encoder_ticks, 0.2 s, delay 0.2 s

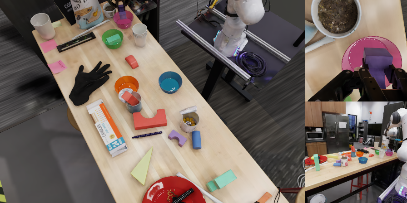R joints -29 23 -28 -105 12 125 -124, 359 -524 90, -4 -1 -100, -87 49 2, 30. Camera 934 366 976, -31 -33 -89, -74 68 0
1716,2313,1724,852,2179,3473,640,30

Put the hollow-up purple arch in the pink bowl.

1710,2307,1732,839,2202,3487,631,0
